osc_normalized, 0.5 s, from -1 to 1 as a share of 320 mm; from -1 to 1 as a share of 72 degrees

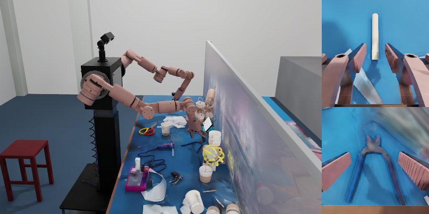R 581 -84 33, 25 33 -91, 81 -58 1, 81. L 367 446 64, -46 20 -87, 40 92 0, 36. Camera 510 -1775 870, -10 93 -34, 99 10 0

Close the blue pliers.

[0.010, 0.016, -0.061, 0.001, 0.001, 0.007, -0.28, 0.000, 0.000, 0.000, 0.000, 0.000, 0.000, 0.06]
